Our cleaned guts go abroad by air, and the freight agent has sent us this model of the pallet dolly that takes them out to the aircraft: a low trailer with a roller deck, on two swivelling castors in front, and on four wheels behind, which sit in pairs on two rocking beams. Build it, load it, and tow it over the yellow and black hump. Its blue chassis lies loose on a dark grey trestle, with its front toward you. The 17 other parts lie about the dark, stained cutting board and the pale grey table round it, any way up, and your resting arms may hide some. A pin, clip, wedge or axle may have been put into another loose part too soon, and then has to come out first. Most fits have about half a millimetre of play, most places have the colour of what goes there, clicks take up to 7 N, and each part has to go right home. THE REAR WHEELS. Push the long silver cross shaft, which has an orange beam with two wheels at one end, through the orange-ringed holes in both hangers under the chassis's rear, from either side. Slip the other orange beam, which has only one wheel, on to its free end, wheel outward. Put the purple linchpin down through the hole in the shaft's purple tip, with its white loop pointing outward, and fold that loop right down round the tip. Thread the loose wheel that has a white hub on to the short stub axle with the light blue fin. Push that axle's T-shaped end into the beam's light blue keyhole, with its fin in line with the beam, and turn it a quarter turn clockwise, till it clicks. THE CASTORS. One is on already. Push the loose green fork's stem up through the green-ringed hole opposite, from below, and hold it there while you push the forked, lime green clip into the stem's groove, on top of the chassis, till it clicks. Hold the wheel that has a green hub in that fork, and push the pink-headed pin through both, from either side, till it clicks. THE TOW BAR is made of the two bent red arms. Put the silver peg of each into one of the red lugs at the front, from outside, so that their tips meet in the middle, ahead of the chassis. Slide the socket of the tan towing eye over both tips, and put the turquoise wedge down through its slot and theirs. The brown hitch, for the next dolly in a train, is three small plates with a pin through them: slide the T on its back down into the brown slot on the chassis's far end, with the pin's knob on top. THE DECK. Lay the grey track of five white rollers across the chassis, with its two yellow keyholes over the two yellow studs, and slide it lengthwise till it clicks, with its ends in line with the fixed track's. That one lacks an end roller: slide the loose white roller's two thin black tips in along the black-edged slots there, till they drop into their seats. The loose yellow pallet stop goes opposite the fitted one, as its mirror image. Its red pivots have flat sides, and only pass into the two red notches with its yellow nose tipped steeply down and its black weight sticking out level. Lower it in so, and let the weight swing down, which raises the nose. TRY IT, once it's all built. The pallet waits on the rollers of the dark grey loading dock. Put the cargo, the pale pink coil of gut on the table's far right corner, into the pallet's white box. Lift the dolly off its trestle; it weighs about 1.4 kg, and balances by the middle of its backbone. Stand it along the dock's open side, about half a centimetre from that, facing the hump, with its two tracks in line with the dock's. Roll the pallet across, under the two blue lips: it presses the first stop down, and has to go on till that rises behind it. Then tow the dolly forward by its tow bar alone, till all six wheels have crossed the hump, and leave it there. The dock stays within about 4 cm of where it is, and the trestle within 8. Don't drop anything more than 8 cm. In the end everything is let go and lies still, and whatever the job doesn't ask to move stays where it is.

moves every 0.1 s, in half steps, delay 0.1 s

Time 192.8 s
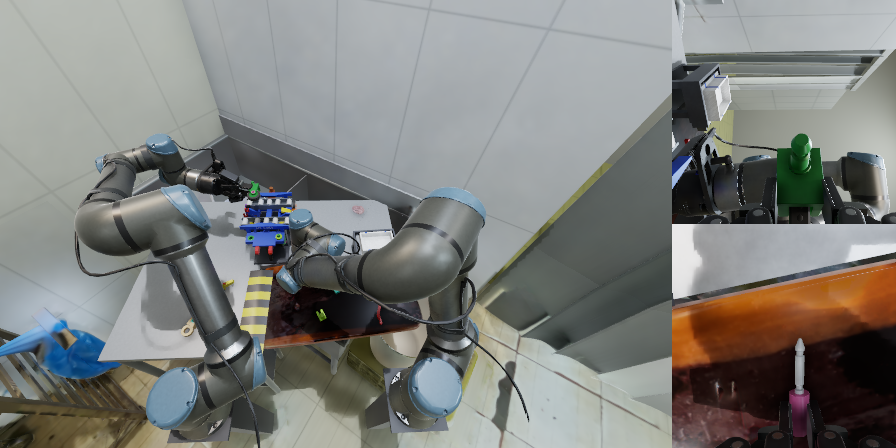C551 R475734371500599488600500498013 L431659414598500478500400500032

R498442501
R498458501
R498480501
R497488503
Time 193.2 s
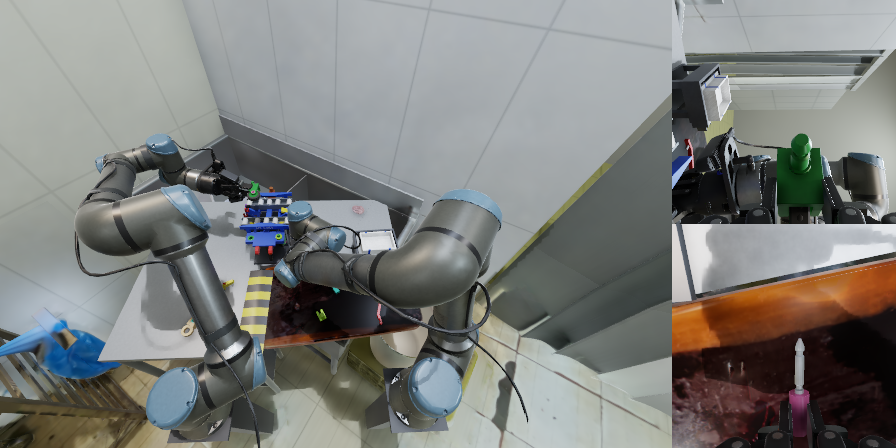C551 R475726371500599488600500498013 L431659414598500478500400500032

R498496501
R498496501
R498496501
R498496501
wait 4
R500486503
R498474504501504502490
